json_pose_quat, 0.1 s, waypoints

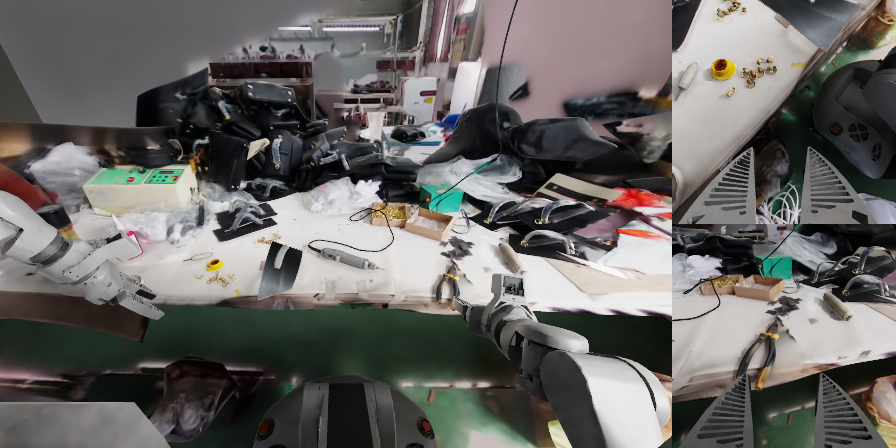R 236 -324 57, 79 -21 -57, -26 -96 0, 86. L 243 483 61, 30 -27 -91, -77 -64 -6, 66. Base. Camera -238 23 581, 86 0 -51, 0 -100 -1
{"right": {"position": [0.236, -0.324, 0.057], "rotation": [0.059, 0.879, -0.119, 0.458], "gripper": 0.086}, "left": {"position": [0.243, 0.483, 0.061], "rotation": [0.058, 0.884, -0.420, 0.199], "gripper": 0.066}, "base": [0.000, 0.000, 0.000]}

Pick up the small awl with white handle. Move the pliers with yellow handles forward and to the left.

{"right": {"position": [0.237, -0.324, 0.057], "rotation": [0.061, 0.878, -0.113, 0.461]}, "left": {"rotation": [0.059, 0.885, -0.417, 0.199], "gripper": 0.065}, "base": [0.015, 0.004, -0.012]}
